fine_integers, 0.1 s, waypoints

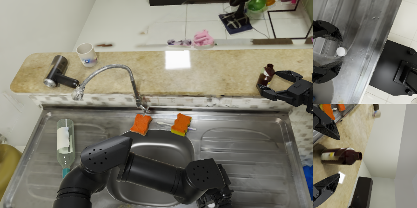R 749 -260 362, 74 62 -26, 64 -77 0, 92. L 340 -66 127, 0 1 -100, -34 94 1, 53. Camera 97 10 1067, 59 15 -80, 10 -99 -11
74889,-26021,36218,-20812,-7530,-15886,9232,34014,-6579,12691,5454,-30931,-83,5322

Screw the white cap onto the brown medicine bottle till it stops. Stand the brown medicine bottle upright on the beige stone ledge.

75416,-25536,36220,-20760,-7585,-15866,8793,33885,-6577,11974,5355,-30916,-73,4838
